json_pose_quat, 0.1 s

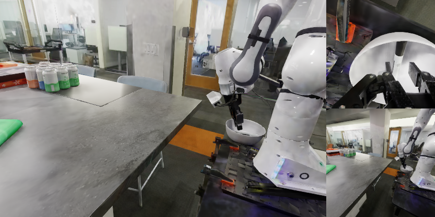R 139 -218 -46, -34 -7 -94, 36 -93 -6, 34. Camera 151 626 355, 37 -84 -40, -91 -42 5
{"arm": {"position": [0.139, -0.218, -0.046], "rotation": [0.003, 0.967, 0.186, -0.174], "gripper": 0.034}}

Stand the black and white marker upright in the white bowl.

{"arm": {"position": [0.132, -0.225, -0.068], "rotation": [0.005, 0.967, 0.184, -0.177]}}
